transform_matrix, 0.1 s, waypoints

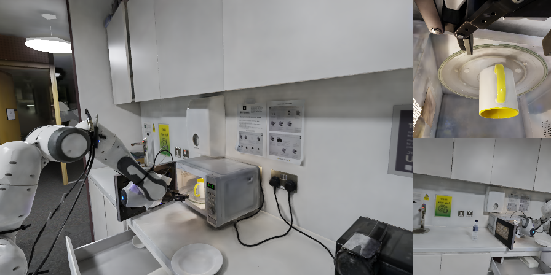R 747 21 112, 96 -14 -26, 14 99 0, 84. Camera -84 -735 568, 81 58 -14, 58 -82 -3
matrix: -0.254 0.144 0.956 0.747 0.042 0.990 -0.138 0.021 -0.966 0.005 -0.257 0.112; gripper: 0.084

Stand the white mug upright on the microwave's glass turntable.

matrix: -0.240 0.144 0.960 0.725 0.035 0.990 -0.140 0.026 -0.970 0.000 -0.242 0.116; gripper: 0.083
